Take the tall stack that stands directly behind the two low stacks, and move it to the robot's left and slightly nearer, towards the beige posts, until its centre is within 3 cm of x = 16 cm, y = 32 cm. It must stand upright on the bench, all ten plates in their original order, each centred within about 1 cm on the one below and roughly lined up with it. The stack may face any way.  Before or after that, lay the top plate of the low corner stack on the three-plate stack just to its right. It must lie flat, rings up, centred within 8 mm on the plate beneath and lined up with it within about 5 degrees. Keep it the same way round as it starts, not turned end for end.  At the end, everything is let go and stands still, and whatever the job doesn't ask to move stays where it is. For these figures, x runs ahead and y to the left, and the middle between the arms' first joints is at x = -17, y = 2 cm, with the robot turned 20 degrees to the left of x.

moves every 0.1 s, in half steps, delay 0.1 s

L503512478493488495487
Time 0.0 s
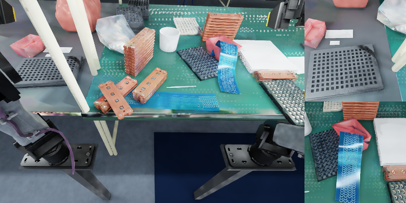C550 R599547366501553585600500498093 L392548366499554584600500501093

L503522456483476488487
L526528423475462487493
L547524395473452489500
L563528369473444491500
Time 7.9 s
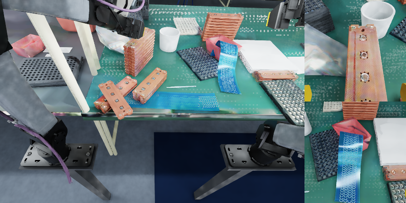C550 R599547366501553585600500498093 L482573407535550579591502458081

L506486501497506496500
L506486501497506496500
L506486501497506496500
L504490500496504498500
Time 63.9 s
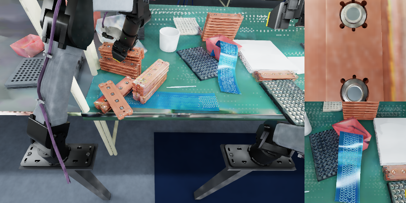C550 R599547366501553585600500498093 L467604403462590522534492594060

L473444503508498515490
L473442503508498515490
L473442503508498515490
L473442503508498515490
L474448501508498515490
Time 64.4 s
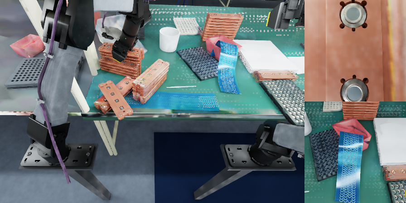C550 R599547366501553585600500498093 L467603403461590522534492594060

L474460499506498515490
L478470495502498512490
L486474496503498506490
L492478501506498503490
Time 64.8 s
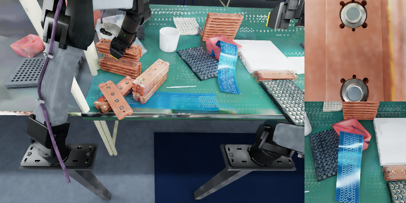C550 R599547366501553585600500498093 L464600403456587522533493594060

L496486501
L500488500
L500490500
L502490500
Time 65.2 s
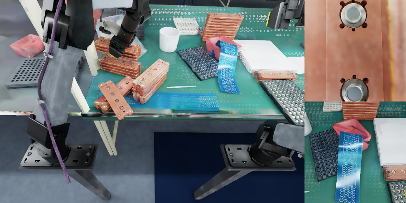C550 R599547366501553585600500498093 L464599403455586523533492594060

L502490498
L502494498
hold
hold
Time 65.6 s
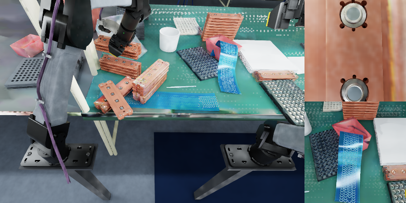C550 R599547366501553585600500498093 L464597403455586524533490594060

L502508498
L502510498
L500508498
L502508498
L502508500
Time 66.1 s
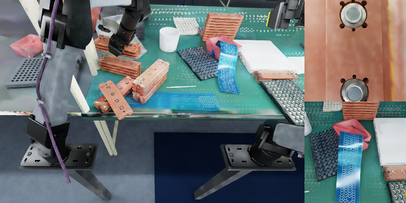C550 R599547366501553585600500498093 L463597403455586524533491594060

L502504502
L502504502
L502514500498502502490
L502522500496502501490
L502540500491502505490
L502554502487500506490
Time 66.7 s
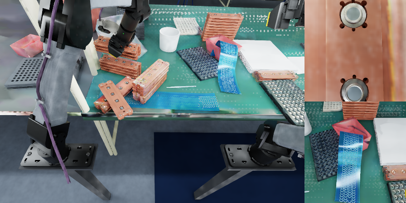C550 R599547366501553585600500498093 L463598402455586523533492594060

L502564502485500506490
L502576500483500508490
L502576500483502508490
L500568500485502508490
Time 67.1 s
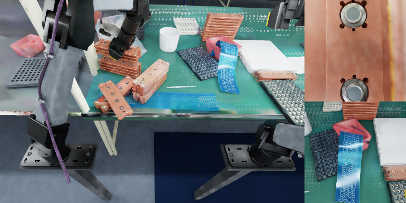C550 R599547366501553585600500498093 L463602402453586520533496594060

L500562500485500506490
L500562498485500506490
L500560498485500506490
L500554498487502506490
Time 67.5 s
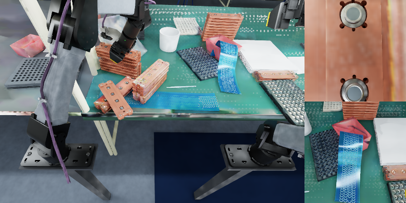C550 R599547366501553585600500498093 L463606402452586518533499594060

L500546500489500505490
L502540500491500505490
L502540500491502505533
L500540500491500505533
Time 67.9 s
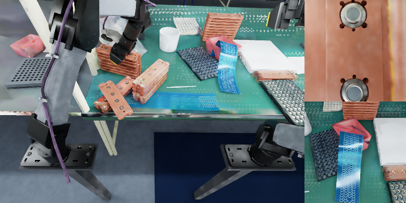C550 R599547366501553585600500498093 L463607402451586517533500594062

L502540498490500503528
L506542497488500500500
L507544495488500500500
L503546490486500500500
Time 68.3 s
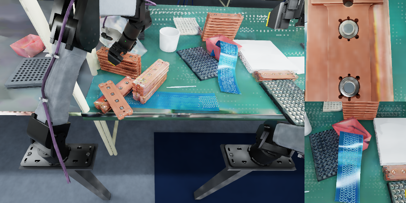C550 R599547366501553585600500498093 L462606403450585518533499594092

L502532484486500498500
L502512484488500497500
L502486482489500493500
L502474480487502490500
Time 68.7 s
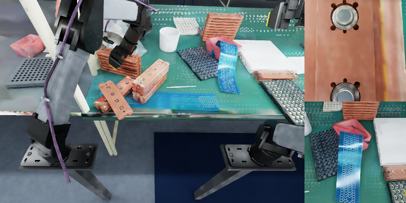C550 R599547366501553585600500498093 L462611403449585515533503594092

R487502506500496500496 L502454482488502486500
R476506511502490498500 L502442482488502486500
R447516522502480498492 L502428484490506485500
R425526533502472498494 L502422482492512483500
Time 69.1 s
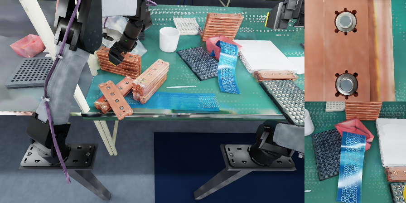C550 R597547367498553585600500502089 L463606403452587514533503594092

R390538543502460498492 L506420468492524485494
R373544551504456499495 L509406461494536483494
R356552553504452500500 L513392441498550486491
R352554552506454501500 L518392424500560488494
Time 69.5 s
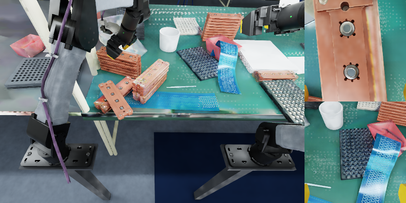C550 R576554372476554580596500529080 L464598401457589515543505590086

R351554550508458503500 L521404410501572490500
R347552547510460503500 L532416407503580488500
R345550543513464506500 L532426403503586490500
R343548543515466508500 L532432407505588491500
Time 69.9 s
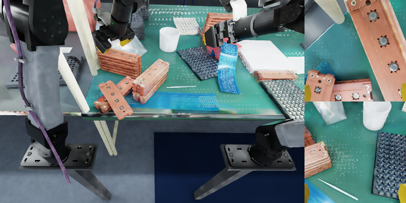C550 R550566377454556569583501555080 L463584386465590525568507573082

R342548539517468510500 L528440409505588493500
R342546537518470514500 L528446409507588493500
R343544531520474517500 L526452408509590493500
R343544527522476519500 L526456406509590491500
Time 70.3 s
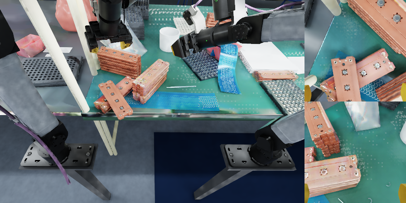C550 R524577381439553559570501572080 L465576370477590536591507540082

R362538523520480519500 L524458406511590491500
R380528523518484518500 L526460408513590490500
R415510522514490516500 L526466406515590490500
R435498520510494513500 L528468407516590488500
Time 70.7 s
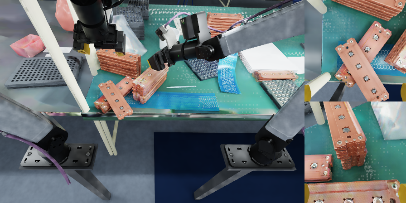C550 R504591381430549551559501580080 L465570354494589545600506500082

R460484517511498511500 L528470407518590484500
R474482515507500509500 L528470407518590482500
R482484512505502507500 L528474405521588480500
R485486510503502506500 L528474405521586478500
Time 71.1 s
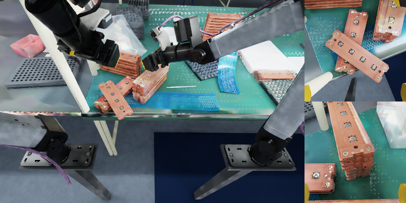C550 R499591382427546551558501582080 L466565340517585550592504461082

R487488508503502504500 L525480416519574480500
R487490508 L523480426517564480500
R489492507 L521488444512548483500
R493496505 L518492456508536485500
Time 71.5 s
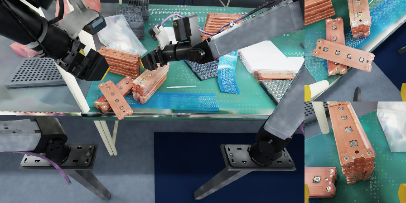C550 R497590383426544551557501582080 L467561329539578549576503435082

R498498504 L516496472503524488500
L517498480501518488500
L516498482501516488500
L514498484501514488500
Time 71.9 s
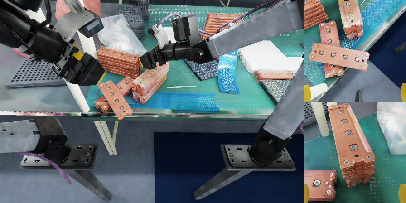C550 R497589383426543552558501582080 L467561326543577548571504430082

L514496486501512488500
L514494486501512488500
L515494490501510490500
L515492496503508490500
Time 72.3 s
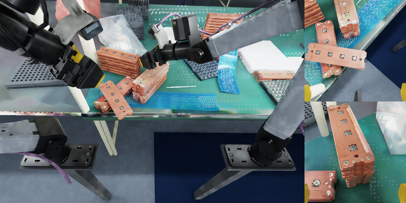C550 R497589383426543552558501581080 L467561324546576546569502428082

L512494500503504494500
L510492503503502494500
L506492503
L503494504
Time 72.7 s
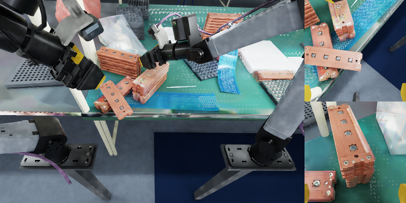C550 R497589383426543552558501581080 L468561323549575545567501426081

L500496504
hold
hold
hold
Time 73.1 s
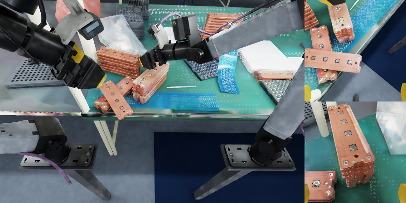C550 R497589383426543552558501581080 L469561324550574545566500425081

R510510501495510495500
R520518504487522488500
R524516501480536483500
R527512497474546481500
R530500490472558478500
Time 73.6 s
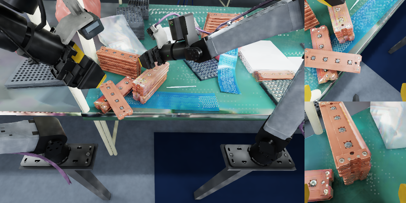C550 R497590384433548557565502576080 L469561324550574545566500425081

R538490487473568476500
R546482484475576477500
R557482481475582477500
R567488478477588477500
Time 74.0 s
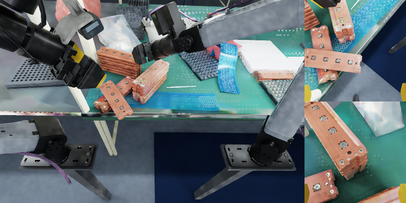C550 R495586382454559567584504555080 L469561324550574545567500425081

R572500475477590477500
R576512469479590477500
R579516464479588477500
R582512460482586480500
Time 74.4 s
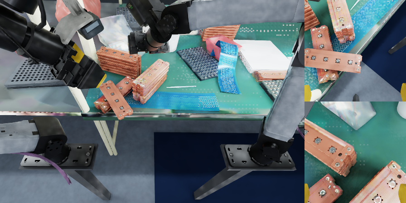C550 R496579379482566573598506519080 L469561324550574545567500425081

R582506456486582480500
R582506456490572481500
R582506458491564479500
R568508468493546479500
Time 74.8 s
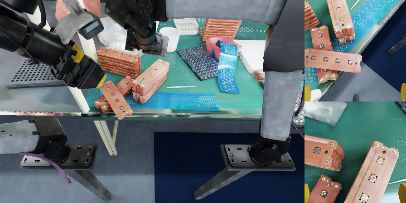C550 R499577374506570571598507484080 L469561324550574545567500425081

R551506480497530479500
R546506486497518479500
R542506489499510480500
R541506491499506480500
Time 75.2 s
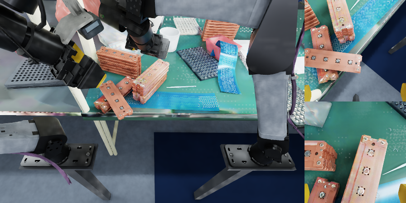C550 R500577373515572568595508470080 L469561324550574545567500425081

R539506493499504478500
R539506491499504478500
R539506491499504478500
R533506492497502479500
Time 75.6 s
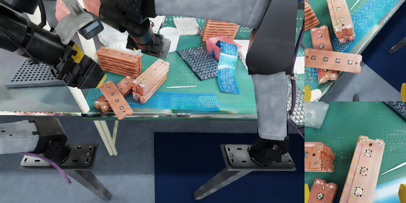C550 R502577372518571568595507469080 L469561324550574545567500425081

R527508493496500483500
R519508494498500488500
R510508497497500494500
R506508497
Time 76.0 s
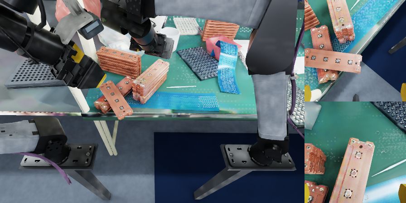C550 R505577372523570568595501468080 L469561324550574545567500425081

R502508498
R500506500
R500506500
hold
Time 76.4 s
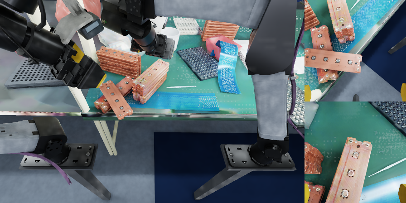C550 R506577371524570567595499468080 L469561324550574545567500425081

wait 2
R498498502
R498498502
R496498501
R496498500
R496498500
R496498500
R495512493493506505506
R492524485487510508506
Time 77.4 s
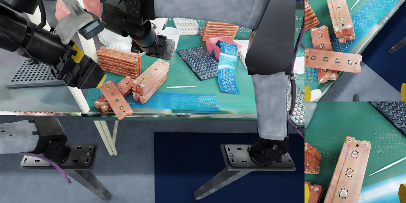C550 R506578371524571567595498468081 L469561324550574545567500425081

R485550474478520511510
R478566465470526512507
R472578462468532516500
R469580460466536516500
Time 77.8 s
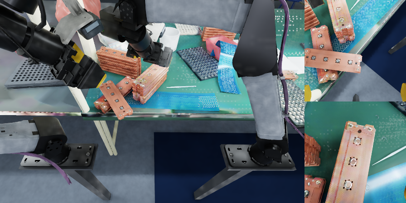C550 R502586369525577558592500460092 L469561324550574545567500425081

R482554466474528513500
R483546474483524510500
R485544478487522508500
R484546486496518503500
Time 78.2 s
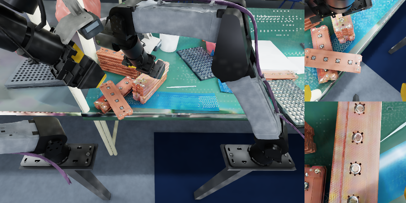C550 R498596366526585546586501449092 L469561324550574545567500425081

R487550492502512498500
R493544493509506495500
R495540495515504494500
R500542500517502490500
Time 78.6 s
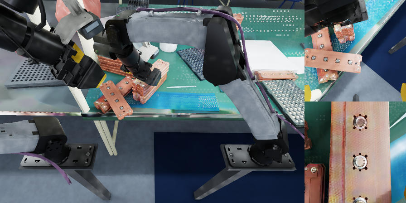C550 R496603365529585544583501444092 L469561324550574545567500425081

R501538504520502488500
R501530506517502490500
R503526504515502492500
R504522502513502492500
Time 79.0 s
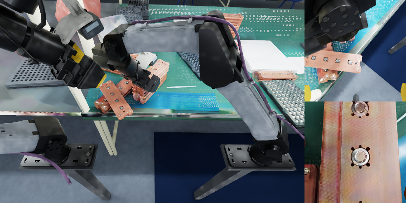C550 R496609364532582548583501444092 L469561324550574545567500425081

R506522503513502492500
R504522502511500491500
R506522499509500489500
R508522497507500489500
